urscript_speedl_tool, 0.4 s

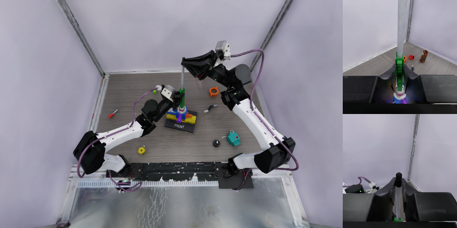R 42 446 478, -86 -39 33, 38 -7 92, 15. L 28 654 482, 67 -13 73, 73 -2 -68, 16. Camera 956, -3 87 49, 100 3 0

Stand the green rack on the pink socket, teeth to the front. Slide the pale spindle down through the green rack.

speedl(in_tool([-0.001, 0.000, 0.000, 0.00, 0.01, 0.00]), a=5) # right
rq_move(255) # right
speedl(in_tool([0.002, 0.000, 0.000, 0.00, 0.00, 0.00]), a=5) # left
rq_move(255) # left
